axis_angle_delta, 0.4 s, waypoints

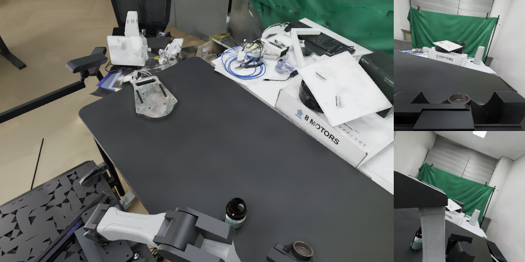R 401 -373 68, 98 21 -2, 22 -96 18, 51. Camera 28 -381 862, 40 51 -76, 79 -62 0

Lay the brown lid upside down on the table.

position: -1.3 1.4 -4.6; rotation: 0.96 0.26 0.00 11.5; gripper: 1.0
